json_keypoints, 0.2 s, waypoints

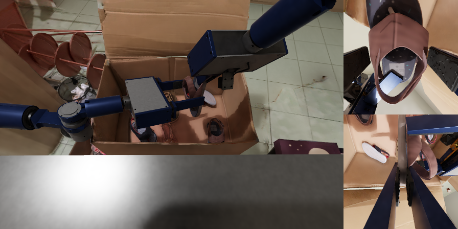R 396 -81 288, 31 29 -91, -27 94 21, 7. L 384 -56 246, 30 -94 -18, 88 34 -33, 84. Base. Head 0 63. Camera 119 0 628, 45 0 -89, 0 -100 0
{"right": {"points": [358.9, -115.4, 397.3, 399.6, -93.6, 285.7, 392.3, -68.2, 291.3]}, "left": {"points": [347.9, 56.5, 267.2, 429.6, -38.3, 229.0, 337.7, -73.9, 263.4]}, "base": [0.0, 0.0, 0.000], "head": [-0.001, 1.098]}

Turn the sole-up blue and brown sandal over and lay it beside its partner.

{"right": {"points": [359.1, -115.5, 397.2, 398.7, -90.4, 286.3, 393.3, -71.6, 290.5]}, "left": {"points": [347.9, 54.3, 267.1, 412.0, -47.4, 235.6, 355.1, -69.4, 256.9]}, "head": [-0.001, 1.096]}
